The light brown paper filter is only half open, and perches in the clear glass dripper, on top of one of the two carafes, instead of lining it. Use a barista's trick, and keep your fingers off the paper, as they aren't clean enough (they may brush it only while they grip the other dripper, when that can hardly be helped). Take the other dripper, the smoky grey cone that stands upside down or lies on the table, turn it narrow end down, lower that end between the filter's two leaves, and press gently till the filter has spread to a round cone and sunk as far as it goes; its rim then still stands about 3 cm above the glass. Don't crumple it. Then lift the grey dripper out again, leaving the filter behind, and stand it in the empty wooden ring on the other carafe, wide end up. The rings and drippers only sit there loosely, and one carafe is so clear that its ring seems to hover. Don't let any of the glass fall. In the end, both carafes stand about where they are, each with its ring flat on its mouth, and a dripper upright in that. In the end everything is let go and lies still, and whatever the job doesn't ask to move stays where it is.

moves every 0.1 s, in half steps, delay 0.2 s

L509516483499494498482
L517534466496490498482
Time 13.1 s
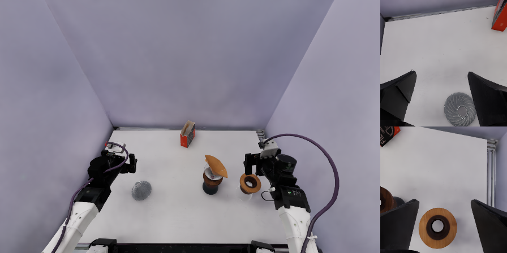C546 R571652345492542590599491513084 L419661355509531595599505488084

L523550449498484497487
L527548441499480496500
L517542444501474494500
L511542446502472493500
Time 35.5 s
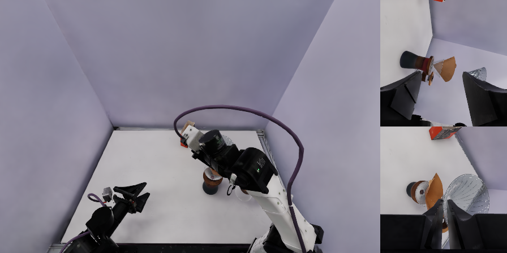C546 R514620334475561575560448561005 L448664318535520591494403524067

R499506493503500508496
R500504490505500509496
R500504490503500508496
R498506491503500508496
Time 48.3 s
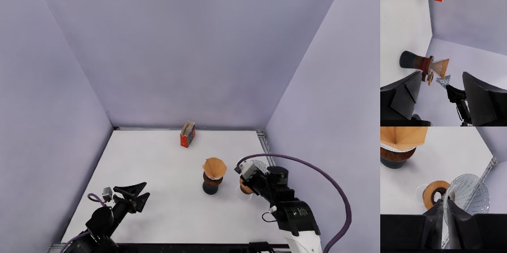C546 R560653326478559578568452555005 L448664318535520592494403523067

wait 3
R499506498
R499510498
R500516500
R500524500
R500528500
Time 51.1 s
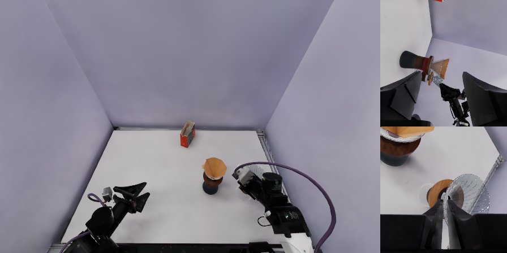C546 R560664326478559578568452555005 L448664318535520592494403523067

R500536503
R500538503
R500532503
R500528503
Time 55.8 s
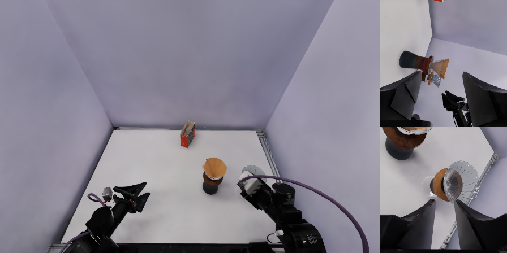C546 R560655315479557580568450554030 L448664318535520592494403523067

hold
hold
hold
hold
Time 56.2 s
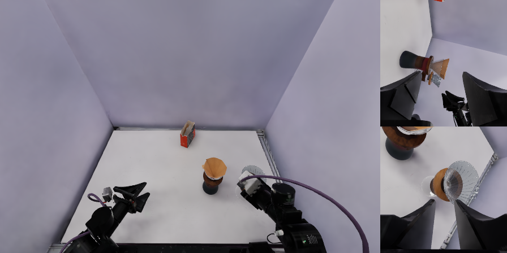C546 R560655315479557580568450554030 L448664318535520592494403523067

done
